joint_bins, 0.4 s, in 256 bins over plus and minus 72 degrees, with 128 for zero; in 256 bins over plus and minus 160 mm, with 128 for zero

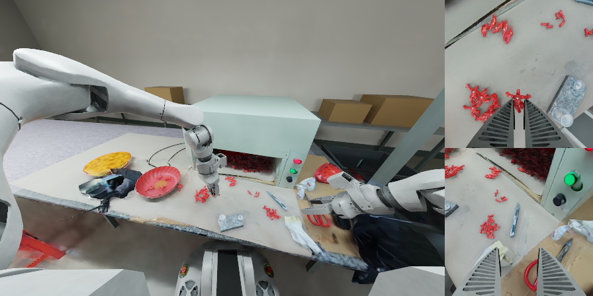R joints -113 -49 48 -138 23 -66 55, 225 -359 98, 46 33 -82, 58 -82 0, 72. L joints -41 32 123 -105 -132 53 26, 307 64 82, 9 -11 -99, -74 -67 1, 18. Base. Camera -119 25 594, 87 0 -50, 0 -100 0

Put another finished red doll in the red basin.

128 128 128 128 128 128 128 152 124 148 127 129 166 144 94 25 128 128 128
